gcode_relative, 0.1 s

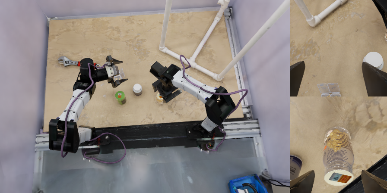R 194 -78 94, 0 -1 -100, -85 -53 1, 68. L 306 106 189, 29 -93 -23, -95 -24 -22, 86. Camera -123 19 1215, 27 -1 -96, -6 -100 -1

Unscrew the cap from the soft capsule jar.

T1 G91 G1 X0.0 Y0.0 Z0.0 A0.0 B0.0 C0.0 S68.1
T2 G91 G1 X-0.4 Y-0.4 Z-1.2 A-0.2 B-0.1 C-0.3 S86.8
